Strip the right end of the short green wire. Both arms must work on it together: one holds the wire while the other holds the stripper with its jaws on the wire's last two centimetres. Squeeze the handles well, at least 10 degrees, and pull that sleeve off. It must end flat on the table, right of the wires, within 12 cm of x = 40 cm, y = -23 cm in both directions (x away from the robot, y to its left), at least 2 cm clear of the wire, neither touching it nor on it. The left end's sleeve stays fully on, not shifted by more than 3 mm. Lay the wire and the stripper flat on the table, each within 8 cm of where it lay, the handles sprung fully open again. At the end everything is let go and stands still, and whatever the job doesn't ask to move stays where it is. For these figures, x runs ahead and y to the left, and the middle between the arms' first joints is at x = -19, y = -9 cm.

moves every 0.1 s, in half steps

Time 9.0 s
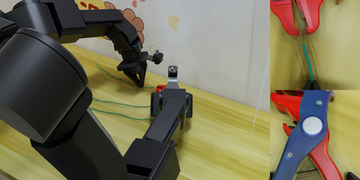C535 R528684484504571571600500495071e507657374 L506683511529595487457500410003e432607486

L504508495
L504502495e511494495
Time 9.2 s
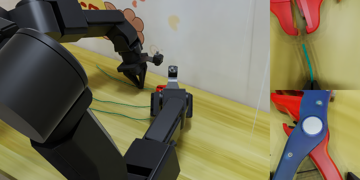C535 R528684484504571571600500495071e507657374 L505684511527596487457500410002e435605485

L505500494
L511498488495498496498
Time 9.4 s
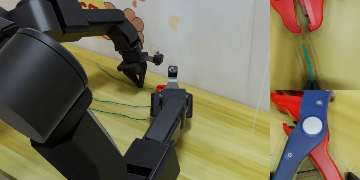C535 R528684484504571571600500495071e507657374 L505684512527596488457501410002e435605485

L505502489
L506502488
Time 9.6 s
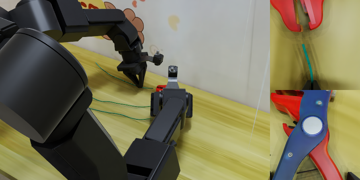C535 R528684484504571571600500495071e507657374 L505684512526596488457500410002e435605485

L506504488
L503504490
